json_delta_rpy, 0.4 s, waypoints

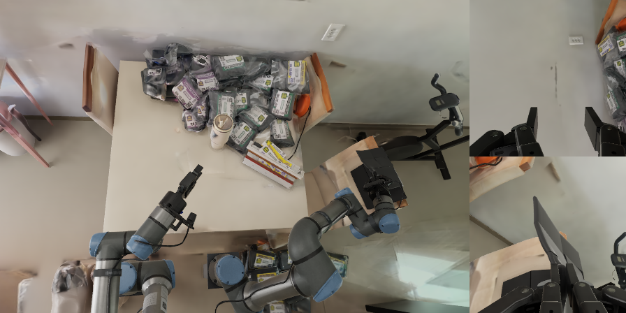R 373 -923 345, 84 -32 -44, 12 -68 72, 9. L 320 -71 580, 80 -60 0, 0 0 -100, 48. Camera 1 -10 1494, 37 -19 -91, -7 -98 17

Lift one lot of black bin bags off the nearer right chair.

{"right": {"position": {"x": -0.4, "y": 0.1, "z": 157.1}, "rotation": {"roll": 6.4, "pitch": 1.0, "yaw": -4.3}, "grip": 0.00}, "left": {"position": {"x": 0.1, "y": 0.0, "z": 0.0}}}
